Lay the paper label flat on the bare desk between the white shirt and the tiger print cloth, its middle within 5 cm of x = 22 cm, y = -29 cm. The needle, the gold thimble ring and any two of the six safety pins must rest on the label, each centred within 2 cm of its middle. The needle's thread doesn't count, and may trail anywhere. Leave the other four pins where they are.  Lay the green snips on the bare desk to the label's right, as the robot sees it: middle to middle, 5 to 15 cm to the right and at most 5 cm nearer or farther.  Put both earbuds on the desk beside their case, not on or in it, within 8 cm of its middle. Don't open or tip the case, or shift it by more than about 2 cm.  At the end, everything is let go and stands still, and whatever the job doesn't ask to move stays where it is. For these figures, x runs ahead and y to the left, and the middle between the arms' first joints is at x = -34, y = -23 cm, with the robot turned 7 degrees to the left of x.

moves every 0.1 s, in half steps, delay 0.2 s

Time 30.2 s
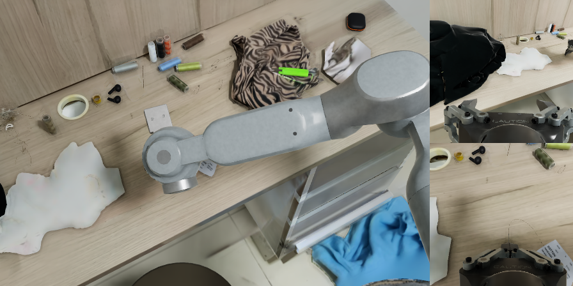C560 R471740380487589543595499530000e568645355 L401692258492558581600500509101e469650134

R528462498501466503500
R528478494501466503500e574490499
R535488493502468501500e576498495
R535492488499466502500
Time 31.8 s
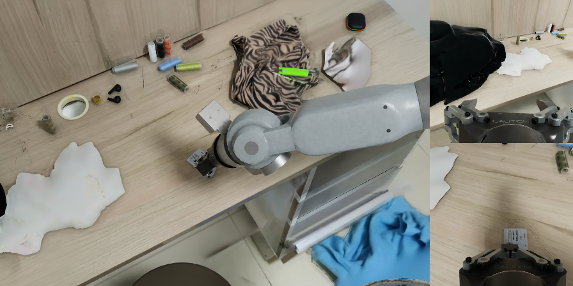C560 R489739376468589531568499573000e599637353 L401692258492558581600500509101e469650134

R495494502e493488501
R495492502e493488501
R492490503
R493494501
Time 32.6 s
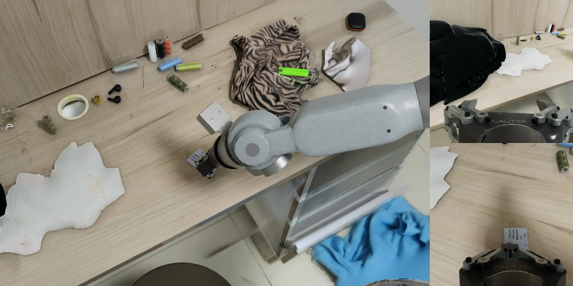C560 R489739376467589531568500573000e599636353 L401692258492558581600500509101e469650134

hold
hold
R500500500500502500519
R500500500500502500519
R498500499501500498513
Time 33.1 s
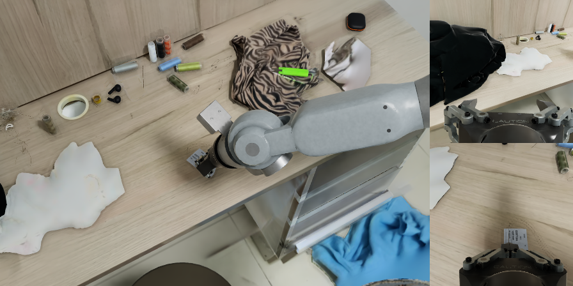C560 R489739377467589531568500573003e598636353 L401692258492558581600500509101e469650134

hold
hold
hold
hold
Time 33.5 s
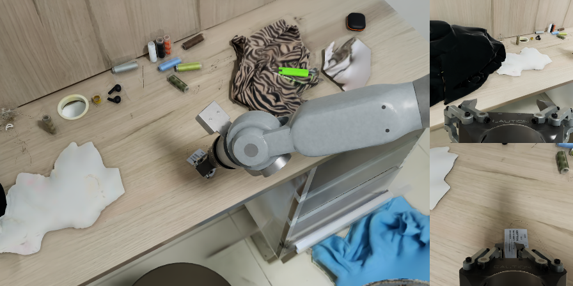C560 R488739376467589531568499573019e598636353 L401692258492558581600500509101e469650134

R501482507500508500500
R502464514498518499500
R493466532499526502500
R491480545499528502500
R497492552498534499500
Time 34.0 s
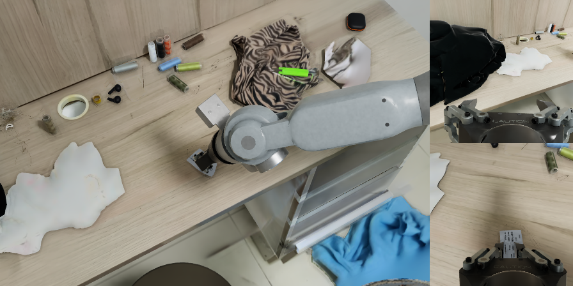C560 R489735379471590533575500566019e597635353 L401692258492558581600500509101e469650134

R497498555498538499500
R495502555497538501500
R498504562496538500500
R499504564496538498500e462536505
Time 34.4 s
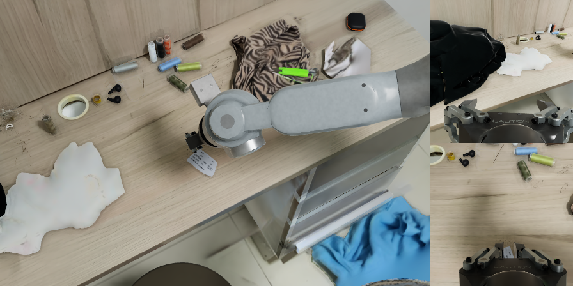C560 R488733389480590538589500546019e590636354 L401692258492558581600500509101e469650134

R497504568498540499500e460544505
R497508561497540501500
R497506564497540501500
R499504564496540500500
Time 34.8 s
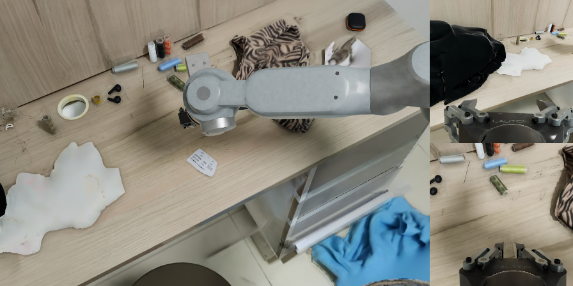C560 R488733402492591540598500520019e582641355 L401692258492558581600500509101e469650134

R500504567496540498500e444542497
R500504563498536499500e445546493
R499510547497532501500
R503506539498526499500
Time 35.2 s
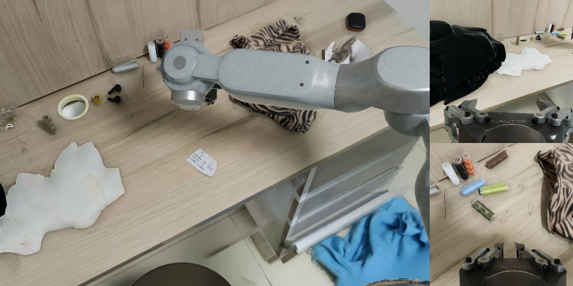C560 R488733415503592539600500492019e571646355 L401692258492558581600500509101e469650134

R502504523498514499500
R504504520498512499500e480522495
R504506520498514499500e477524493
R497508514497512501500
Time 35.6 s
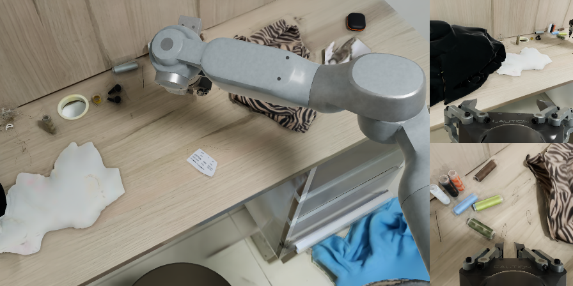C560 R488734422509592537597500478019e562649354 L401692258492558581600500509101e469650134

R502504514499510502500
R502504514498510499500
R500504513498510499500
R498504513498510499500e475514492
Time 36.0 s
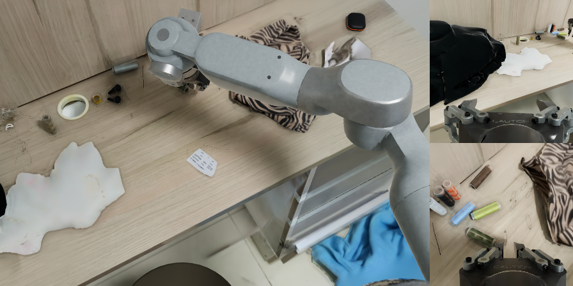C560 R488734426511593535595500470019e558652353 L401692258492558581600500509101e469650134

R504504511500508500500e486516493
R502506501
R503506499
hold
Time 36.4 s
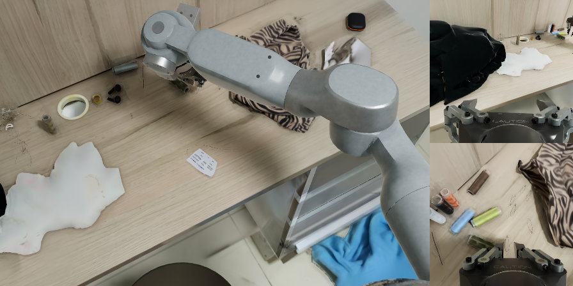C560 R488734428513593534594499465019e554653351 L401692258492558581600500509101e469650134

R503504499
hold
hold
hold
hold
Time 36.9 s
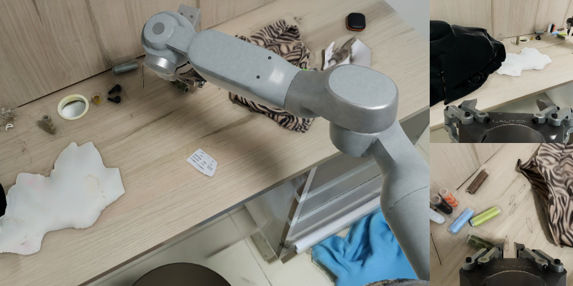C560 R488735428514593534594499465019e554654351 L401692258492558581600500509101e469650134

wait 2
R500506500
R499512502
R499512502
R499512502500502500500
R497512501
R497512501
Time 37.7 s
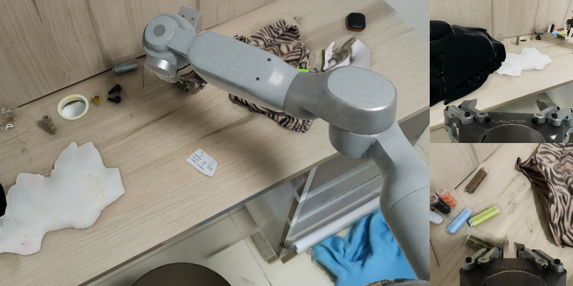C560 R488736428514593534593499464019e553655351 L401692258492558581600500509101e469650134

R499510502
R499510502
R498510499
R498510499
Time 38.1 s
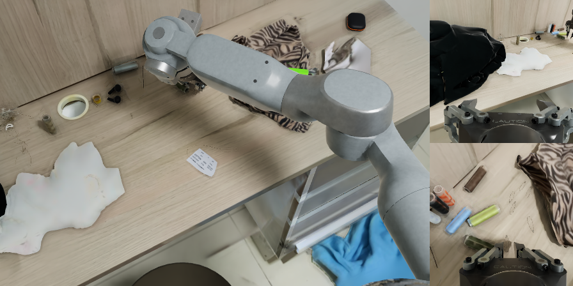C560 R488739428514593534593500463019e552655351 L401692258492558581600500509101e469650134

R498510499
R498510499
R498510499
R498512499
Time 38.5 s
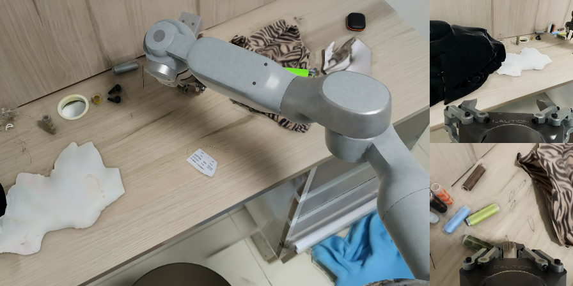C560 R488740428514593534593500463019e552656350 L401692258492558581600500509101e469650134

R500500500
R500500500
hold
hold
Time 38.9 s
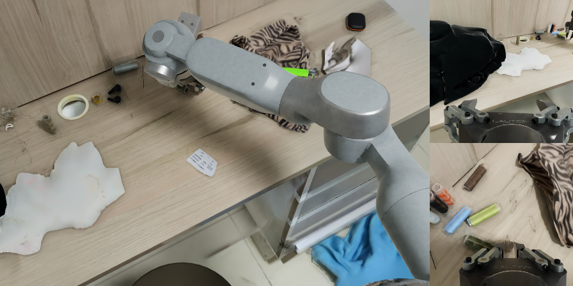C560 R488740429514593535593500464019e552656350 L401692258492558581600500509101e469650134

R500504500
R500506500
R500506500
R500506500
R501506498
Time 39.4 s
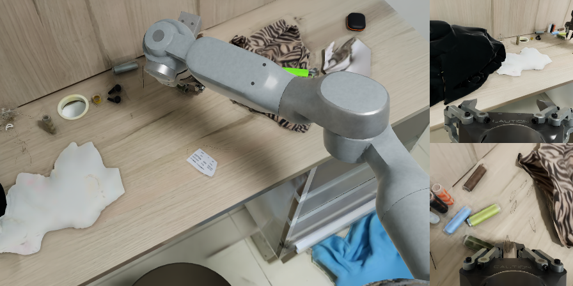C560 R488740429514593534593500463019e551656350 L401692258492558581600500509101e469650134

R501506498
R501506498
R501506498
R501506498
R501506498
R501506498500500500489
R501506498500500500489
R499506497500500500493
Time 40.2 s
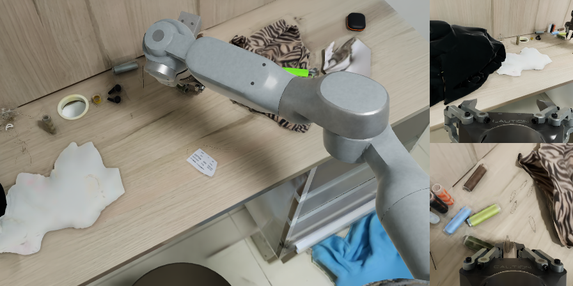C560 R488740429514593534593500463017e551656350 L401692258492558581600500509101e469650134

R499504497
R499504497
R499504497
R499504497
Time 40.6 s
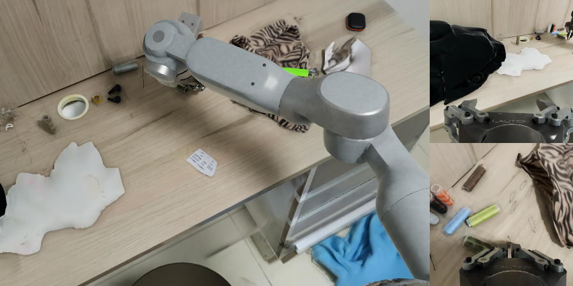C560 R488740429514593535593500463007e552656350 L401692258492558581600500509101e469650134

R499504497
R499504497
R499504497
R499504497
R499504497
R499504497
R499504497
R499504497
R498486495500494500500
R499468493500490500500
R499456479500480500500
R497454465502472501500
R497470461502466501500
R496482462500462500500
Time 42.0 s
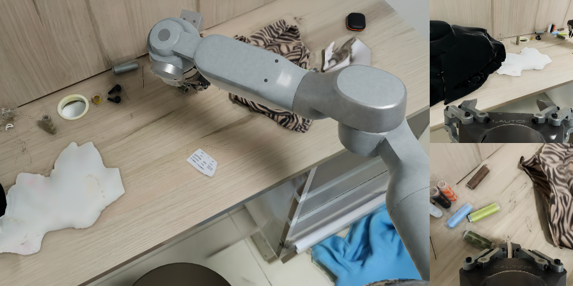C560 R489736426511593535596499472007e559654352 L401692258492558581600500509101e469650134

R497488461500462500500
R500488460502462501500
R499490453502462501500
R500492451502464501500
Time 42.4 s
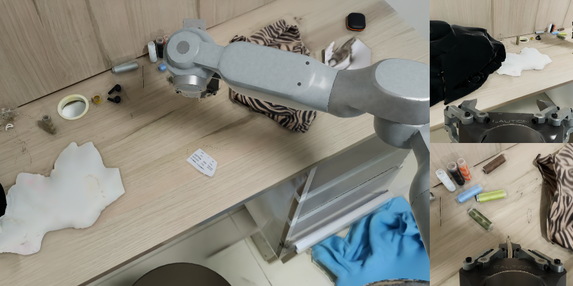C560 R489734418501593537600499498007e572652354 L401692258492558581600500509101e469650134

R499492448502462501500
R502492447500462500500
R503492448500464500500
R501492449502464501500
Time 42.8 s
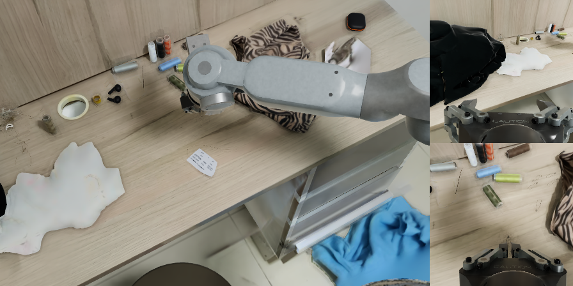C560 R490733407491593536597499525007e584651354 L401692258492558581600500509101e469650134

R503494450502464501500
R503494450500464500500
R503494454500464500500e536468495
R501494458502464501500e531462495
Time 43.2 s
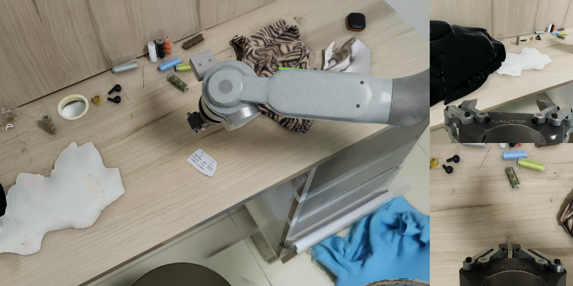C560 R490733396482593532587500549007e593650353 L401692258492558581600500509101e469650134

R506498465503464499500
R505502467502468501500
R504500479502482501500
R501508485e496464503
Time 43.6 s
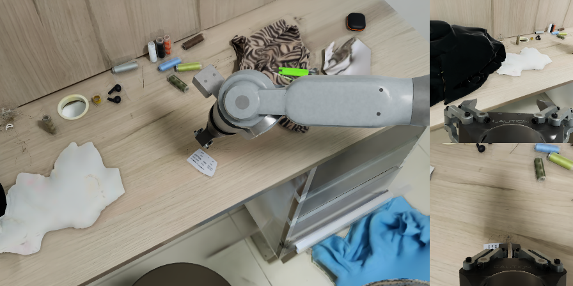C560 R491734387474593527571500570007e599645353 L401692258492558581600500509101e469650134

R498512486e488458505
R502506492
R499506493
R497506492e489474504
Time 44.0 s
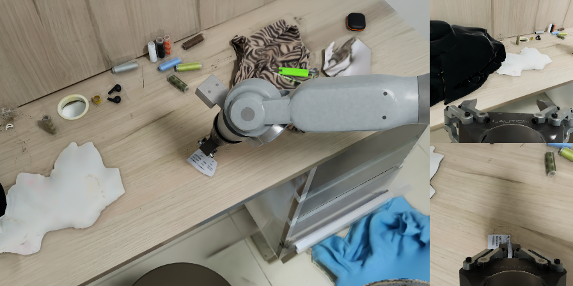C560 R492736384473593525568500573007e600640353 L401692258492558581600500509101e469650134

R497508492e485468504
R498504495
R497502496
hold
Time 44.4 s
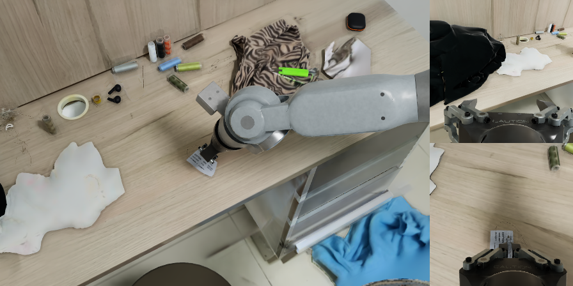C560 R492739382473593525568500573007e598637353 L401692258492558581600500509101e469650134

R497498501e492482503
R497496501e492482503
R496492503
R497496501
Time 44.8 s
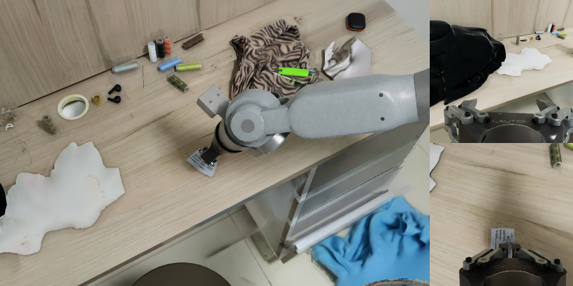C560 R492740381473593525568500573007e598636353 L401692258492558581600500509101e469650134

hold
hold
hold
hold
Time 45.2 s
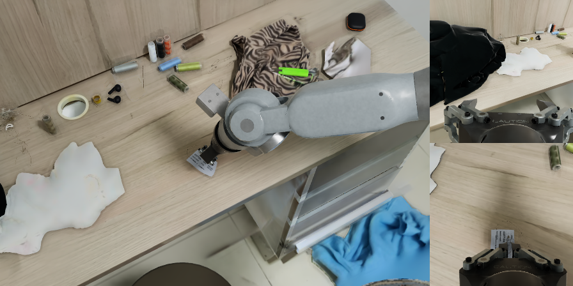C560 R492739381473593526568499574007e598635353 L401692258492558581600500509101e469650134

hold
hold
hold
R500500500500500500512
R500500500500500500512
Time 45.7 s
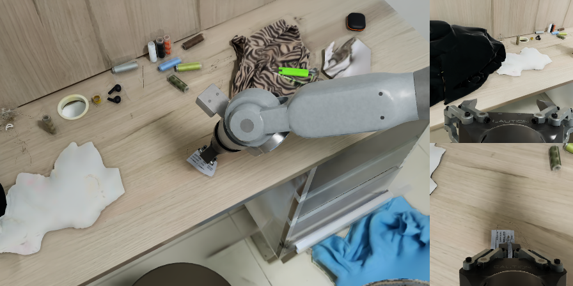C560 R492739381473593526568499574007e597635353 L401692258492558581600500509101e469650134

R500500500500500500509
hold
hold
hold
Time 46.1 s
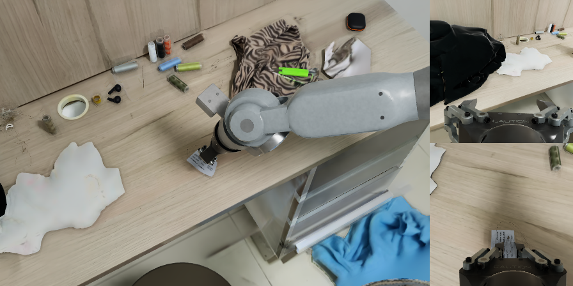C560 R492739381473593526568499574018e597635353 L401692258492558581600500509101e469650134

hold
R502482510500508500500
R502464519498516499500
R503466539500524500500
R507480557502528501500
R514494567502534501500e479486503
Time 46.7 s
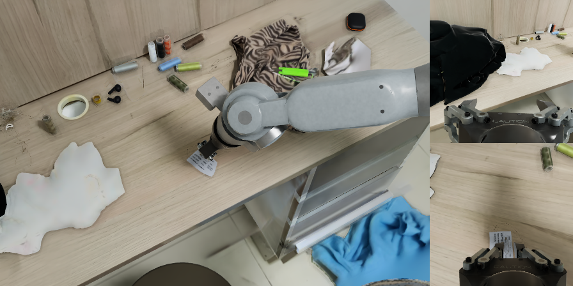C560 R492735383475593527573500568019e597633353 L401692258492558581600500509101e469650134

R514498572502538501500e472490506
R516500575501536498500
R518502576501536498500
R517504578501538498500
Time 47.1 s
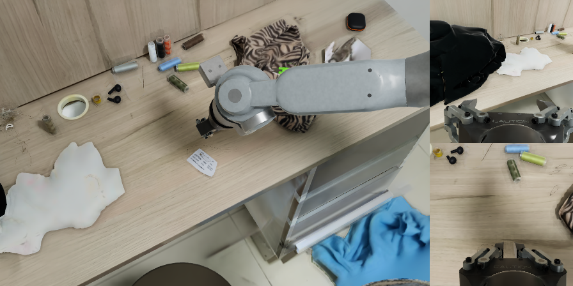C560 R494734396482593532588500548019e592632354 L401692258492558581600500509101e469650134

R516504575500538500500
R517502578500536500500e476544504
R520504577501536498500e476554504
R516508566500534500500
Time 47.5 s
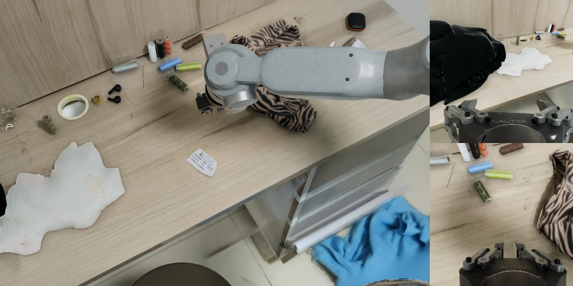C560 R497734411491593536597500524019e586634355 L401692258492558581600500509101e469650134

R513506555499530502500
R513504549500524500500
R510504530500514500500e489540499
R507504521498510499500e492544498
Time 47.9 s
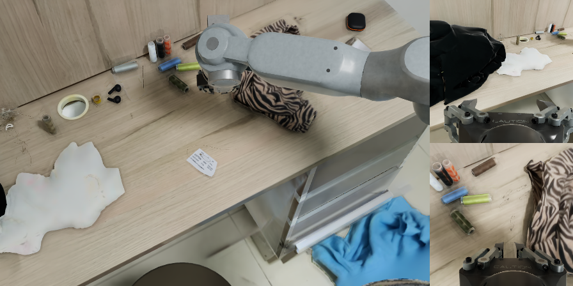C560 R500734423499593537600500503019e580641355 L401692258492558581600500509101e469650134

R508508520497512501500
R510504525500512500500
R510504521500510500500
R510504516498510499500e488524496
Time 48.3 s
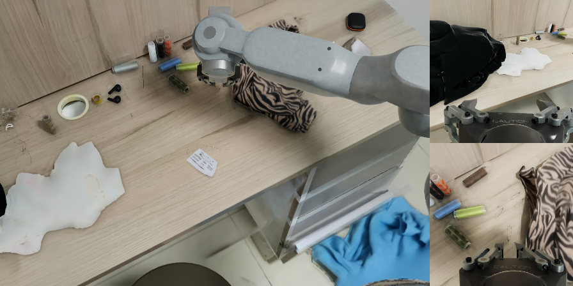C560 R500734428502593536600500495019e577647355 L401692258492558581600500509101e469650134

R508504515499510497500e488526496
R504506513500508500500
R506504514500508500500
R508504511500506500500
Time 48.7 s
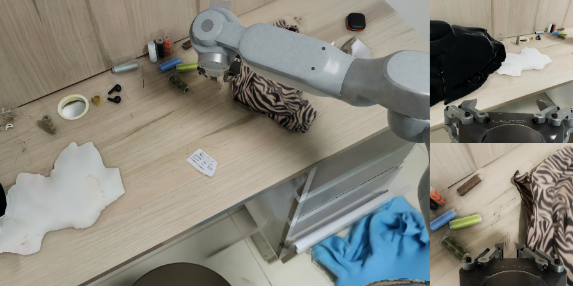C560 R501734431504593536599500489019e575649355 L401692258492558581600500509101e469650134

R505504503
R504504500
R504504500
R504504500
